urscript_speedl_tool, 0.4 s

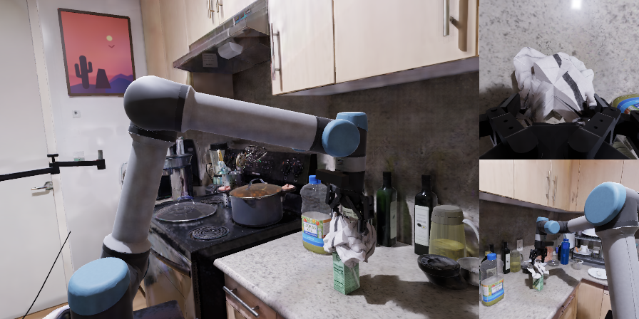R 277 288 799, -4 100 9, -46 -9 88, 85. Camera 473, -1 11 99, 100 7 0

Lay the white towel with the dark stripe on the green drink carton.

speedl(in_tool([0.001, -0.006, -0.004, 0.00, 0.00, 0.00]), a=5)
rq_move(0)
